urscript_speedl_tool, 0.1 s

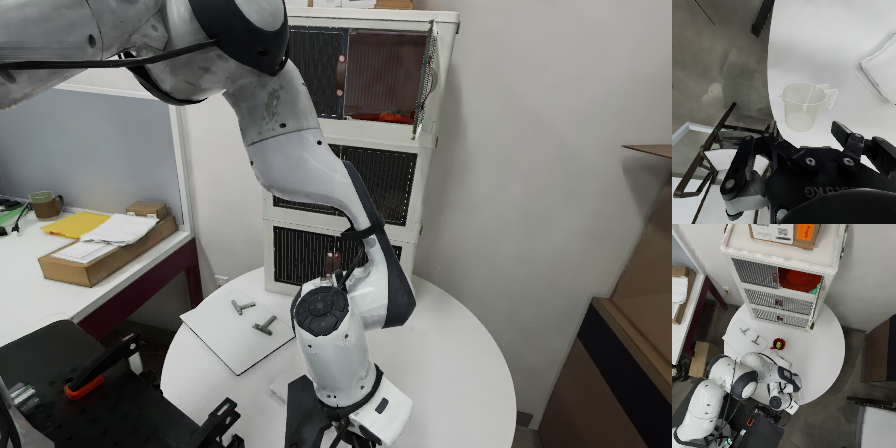R 99 582 333, 30 95 2, -7 0 100, 87. Camera 685, 3 41 91, 100 -6 0

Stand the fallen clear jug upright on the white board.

speedl(in_tool([0.000, 0.004, -0.006, 0.00, 0.00, 0.00]), a=5)
rq_move(1)
